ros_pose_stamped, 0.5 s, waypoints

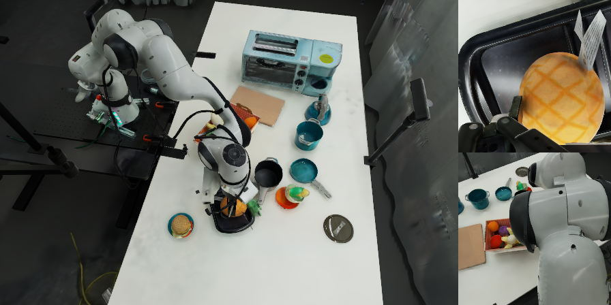R 571 -391 62, -2 1 -100, -14 99 1, 88. Camera 623 -842 1112, -8 54 -84, 99 15 1
pose: {position: {x: 0.5715, y: -0.3913, z: 0.0616}, orientation: {x: 0.069, y: -0.998, z: -0.004, w: 0.009}}
gripper: {position: 0.0883}

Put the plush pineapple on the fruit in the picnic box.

pose: {position: {x: 0.5792, y: -0.3977, z: 0.0343}, orientation: {x: 0.072, y: -0.997, z: 0.001, w: 0.000}}
